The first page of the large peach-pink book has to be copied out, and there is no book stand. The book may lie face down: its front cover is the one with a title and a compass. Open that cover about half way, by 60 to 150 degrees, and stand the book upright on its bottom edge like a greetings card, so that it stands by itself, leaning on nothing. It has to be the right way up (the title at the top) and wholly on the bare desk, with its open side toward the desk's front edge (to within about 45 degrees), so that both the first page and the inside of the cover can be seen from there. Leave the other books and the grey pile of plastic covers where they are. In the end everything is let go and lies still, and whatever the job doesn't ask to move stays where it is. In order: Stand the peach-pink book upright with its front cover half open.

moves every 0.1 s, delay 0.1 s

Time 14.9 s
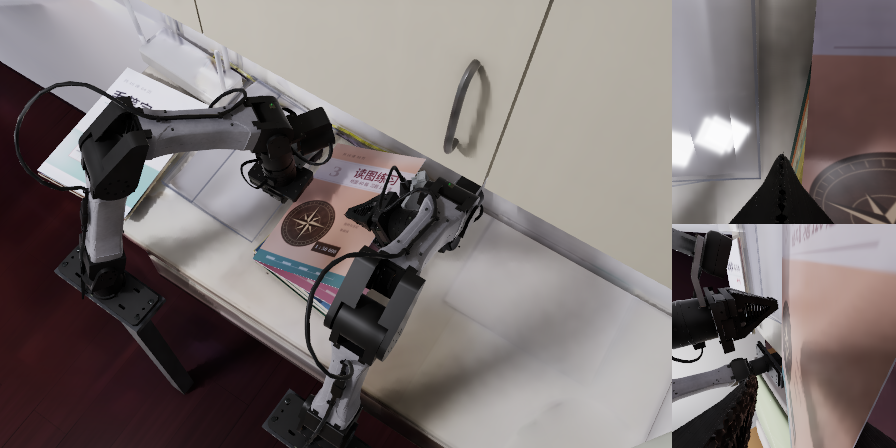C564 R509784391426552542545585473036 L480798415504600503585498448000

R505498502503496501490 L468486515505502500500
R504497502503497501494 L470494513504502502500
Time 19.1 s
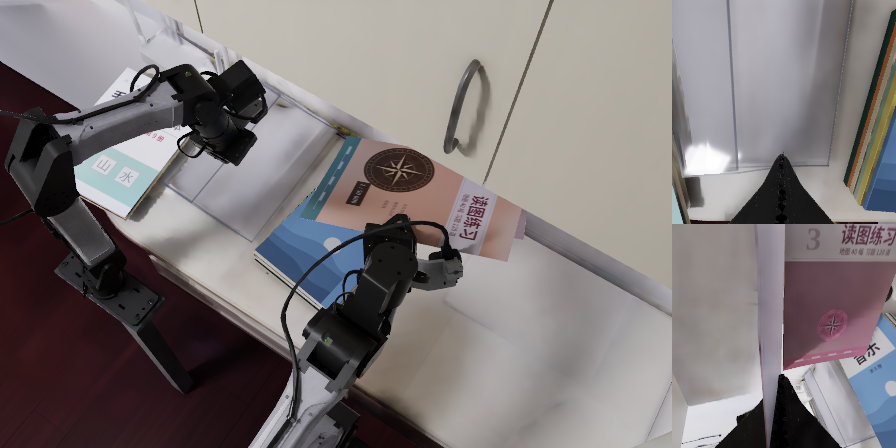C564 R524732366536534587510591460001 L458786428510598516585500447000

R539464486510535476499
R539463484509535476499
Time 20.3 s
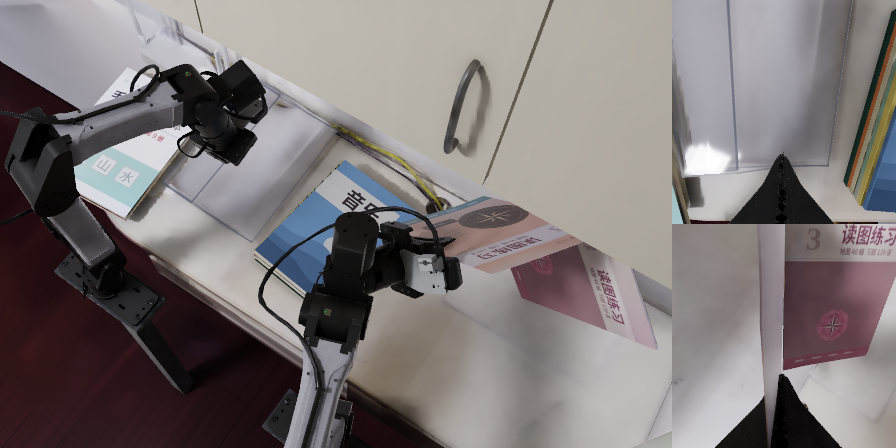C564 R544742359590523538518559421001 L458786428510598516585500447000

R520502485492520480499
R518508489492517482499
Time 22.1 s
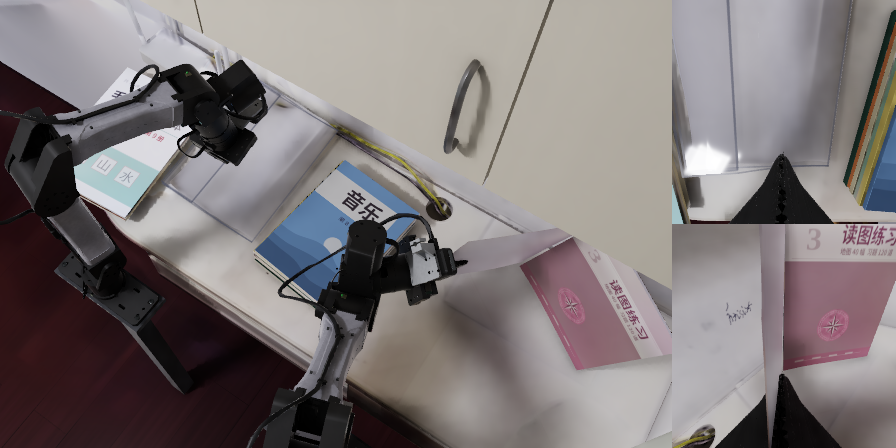C564 R553767362596516522519518403001 L458786428510598516585500447000

R504483487509508494499
R504483487509508494499
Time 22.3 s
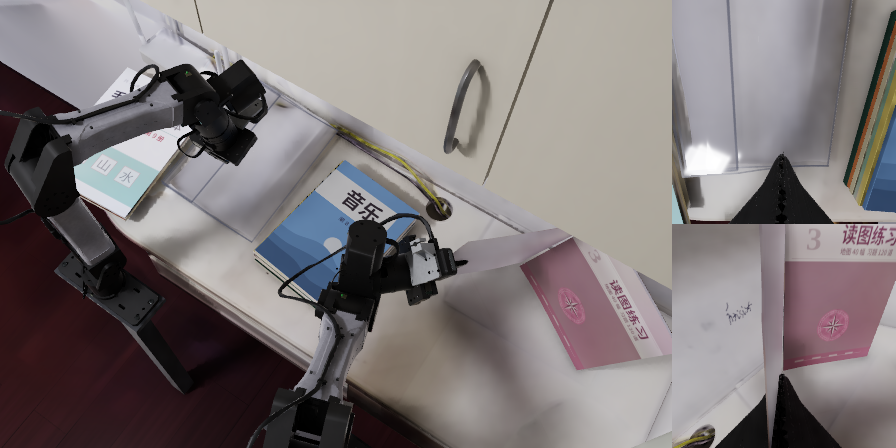C564 R553767362596516522519518403001 L458786428510598516585500447000

R503483489509507494499
R502484491509506495499
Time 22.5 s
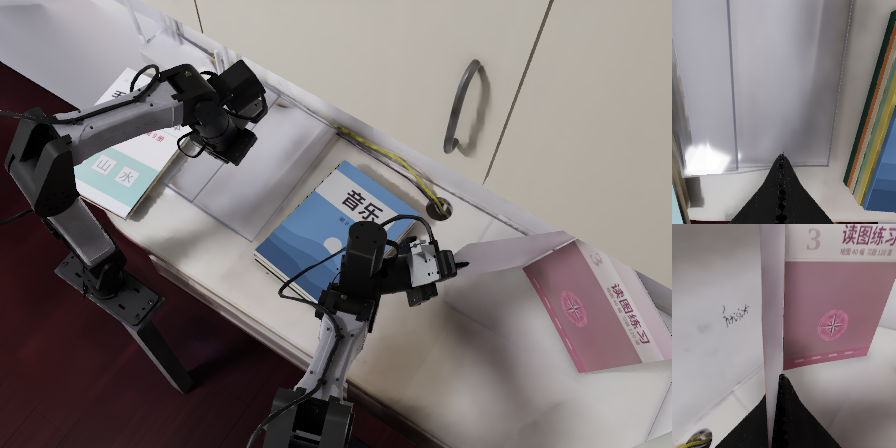C564 R553766360597514519516518403001 L458786428510598516585500447000

R501485494508504496499
R501489497506502497499
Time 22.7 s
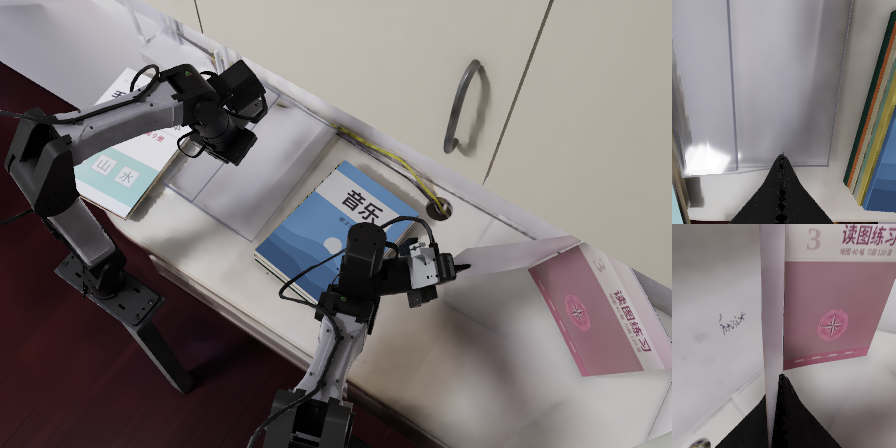C564 R554764359598511517514522403001 L459786428510598516585500447000

R500495500503500499499
hold
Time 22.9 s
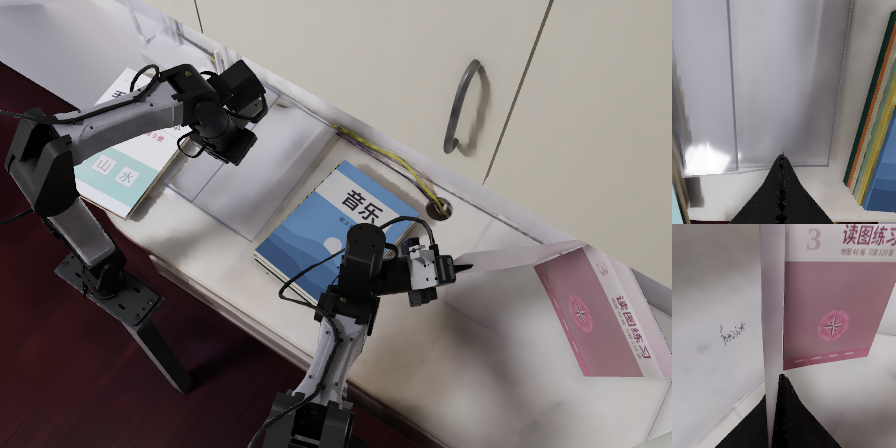C564 R554762358598509516513525404001 L459786428510598516585500447000

R500502502
R500502502
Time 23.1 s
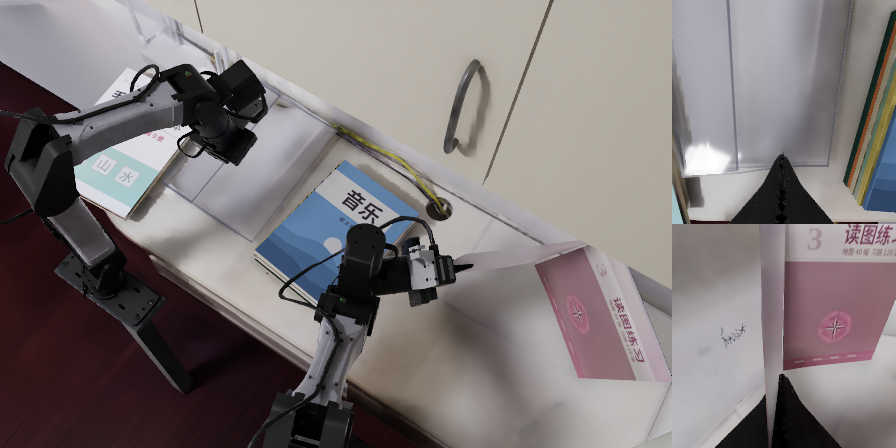C564 R554762358598509516513525404001 L459786428510598516585500447000

R500502502
R499502502
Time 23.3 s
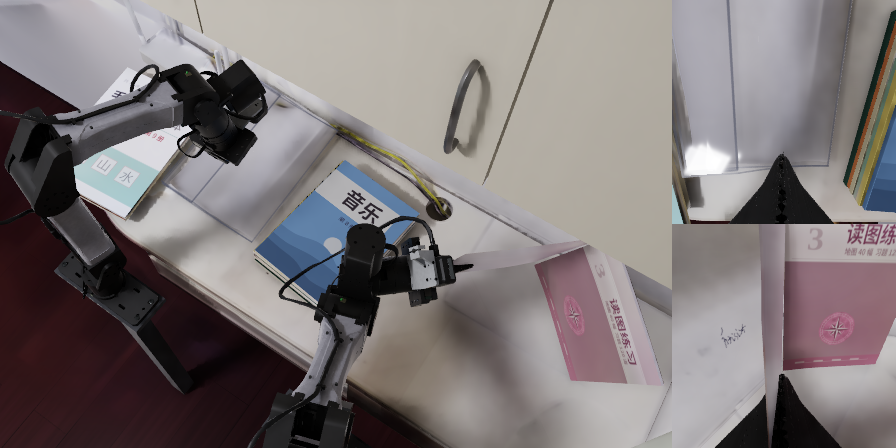C564 R554762358598509515513525404001 L459786428510598516585500447000

R499502502
R499502502
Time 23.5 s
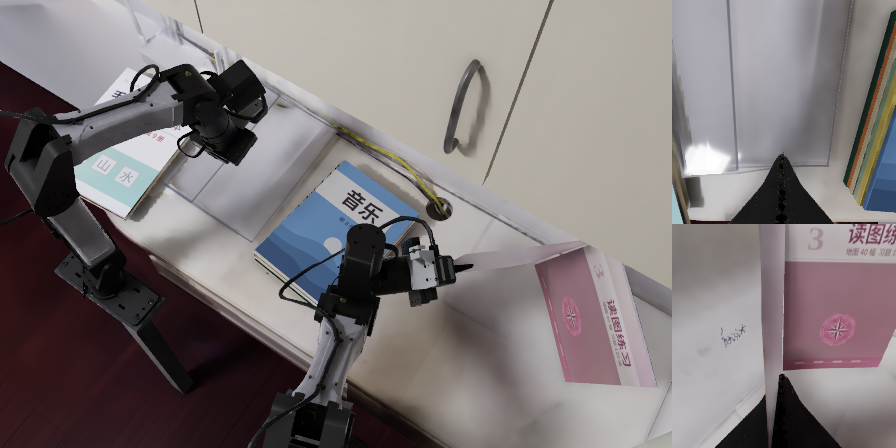C564 R554762358598509515513525404001 L459786428510598516585500447000

R499502502
R500502501
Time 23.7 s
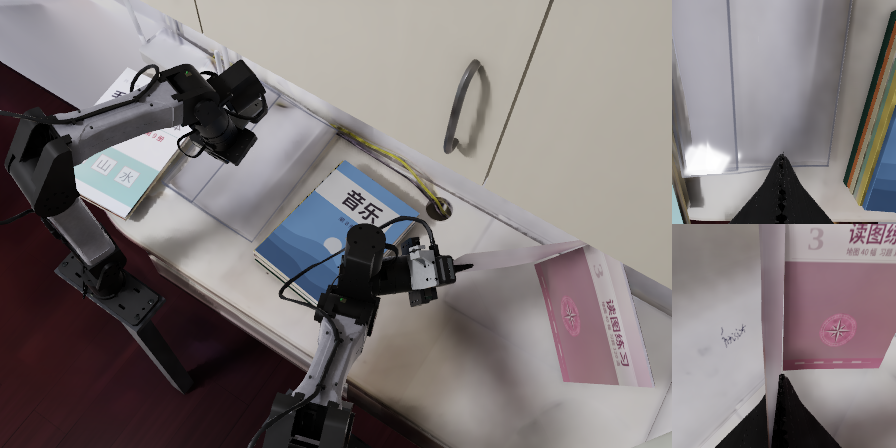C564 R554762359598509516513525404001 L459786428510598516585500447000

R500502501
hold
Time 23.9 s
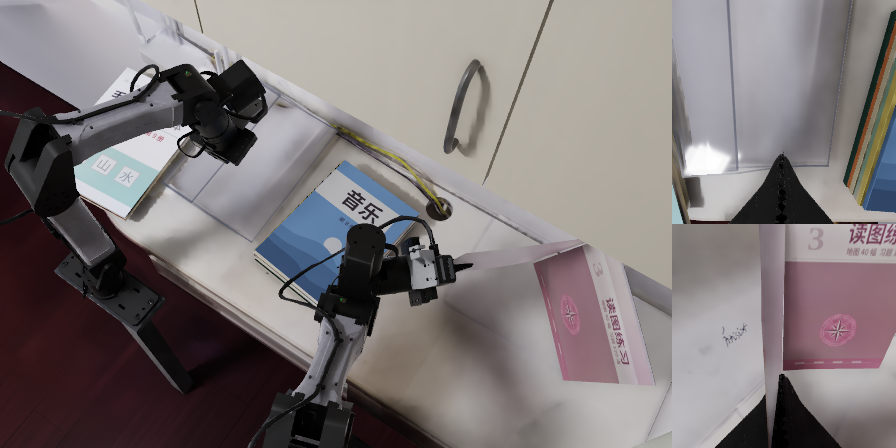C564 R554762359598509517514525404001 L459786428510598516585500447000

hold
hold
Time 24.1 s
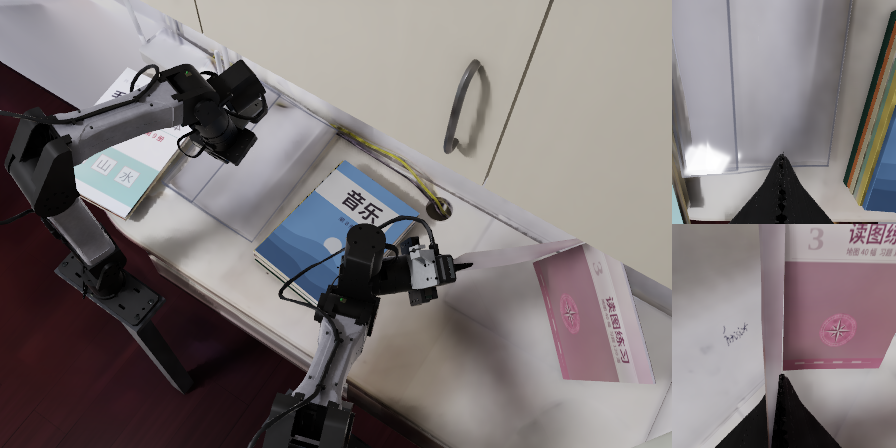C564 R554763359598509517514525404001 L459786428510598516585500447000

hold
hold
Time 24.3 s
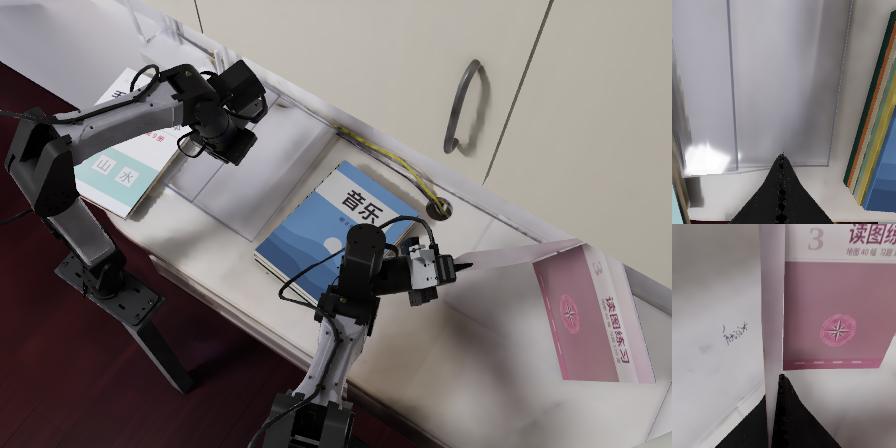C564 R554763359598510517514524404001 L459786428510598516585500447000

hold
hold
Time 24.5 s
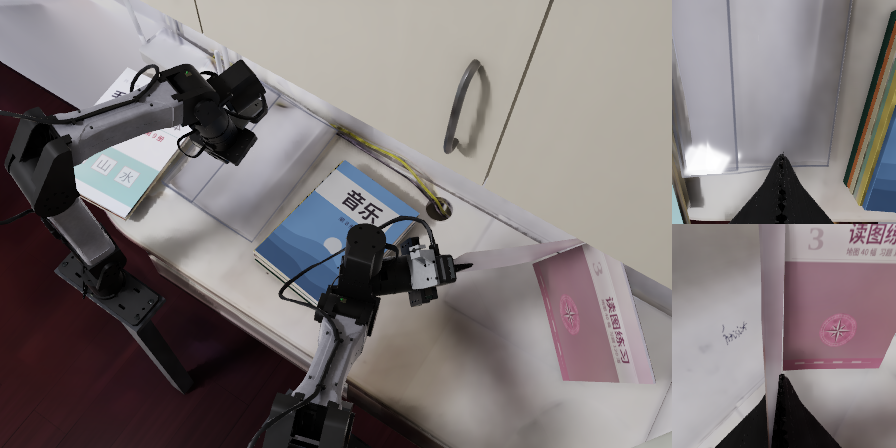C564 R554763359598510517514524404001 L459786428510598516585500447000

R499513507496501499499
R499526514492501499499
R498533518489501498499
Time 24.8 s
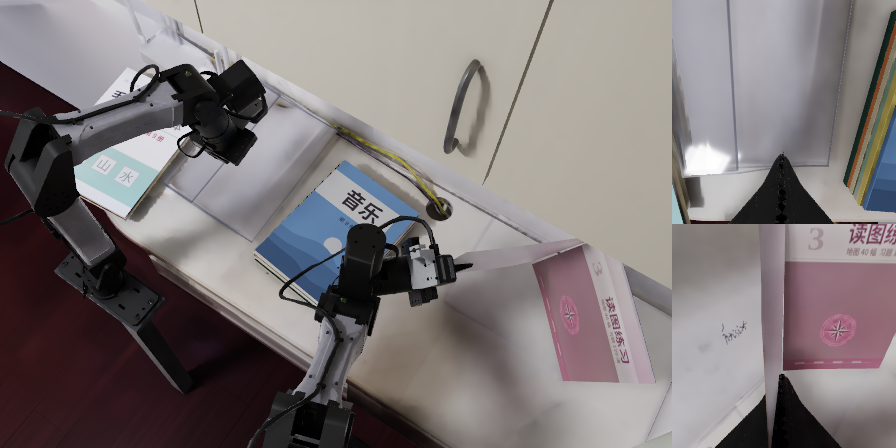C564 R554766360598511516514521403001 L459786428510598516585500447000

R498532519488501498499
R496521518492500496499
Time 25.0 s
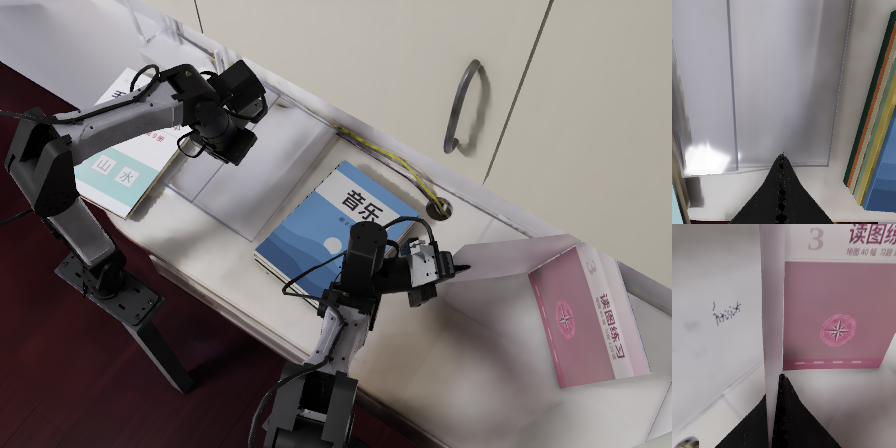C564 R554773363598513516514511402001 L459786428510598516585500447000

R497516515494501496499
R497515513496501497499
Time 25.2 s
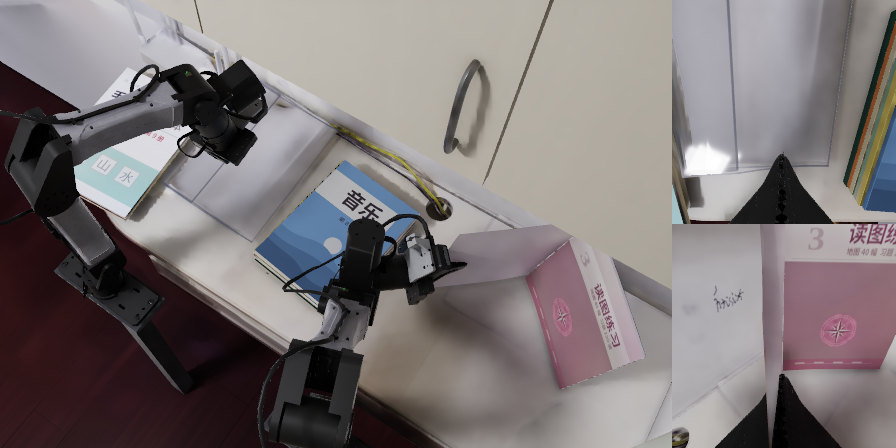C564 R554776365598512515515505401001 L459786428510598516585500447000

R497513510497502498499
R498512509498502498499
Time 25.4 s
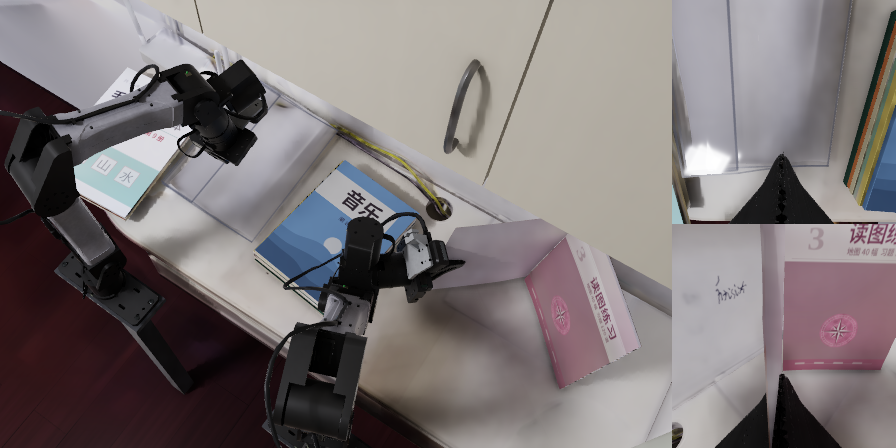C564 R554779367598512515515500401001 L459786428510598516585500447000

R498510507
R499508506501502499499
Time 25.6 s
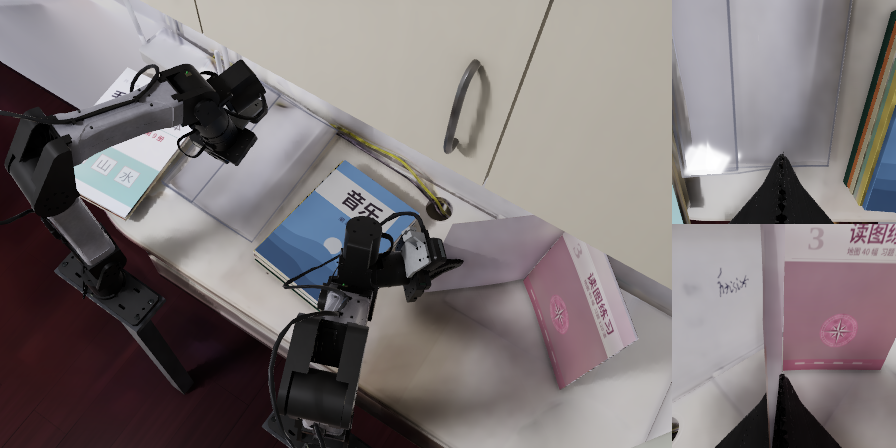C564 R554780367598512515515497401001 L459786428510598516585500447000

R498507506502502499499
R498509507501502500499
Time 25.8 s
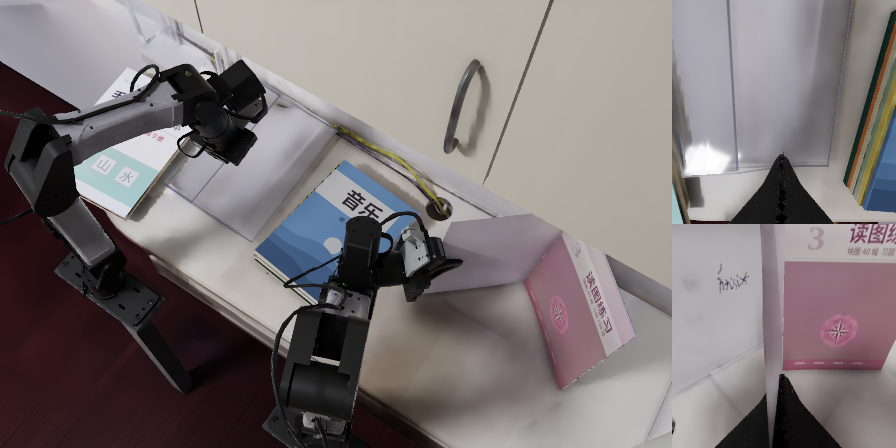C564 R554781368598511514515497401001 L459786428510598516585500447000

R498511508500501500499
R498512508499501500499
